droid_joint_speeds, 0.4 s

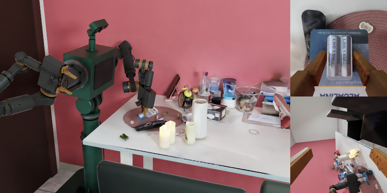R joints 158 12 110 145 108 -89 -32, 181 -499 368, 93 -2 -37, -37 0 -93, 72. L joints -135 -136 140 -73 -19 128 61, 352 -55 83, -13 -6 -99, -70 72 5, 33. Camera 954 -1676 814, -32 88 -34, 94 34 0

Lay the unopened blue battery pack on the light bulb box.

[0.00, 0.00, 0.00, 0.00, 0.00, 0.00, 0.00, 0.00, -0.23, 0.22, -0.60, 0.10, 0.43, -0.37, -0.73, 0.64]
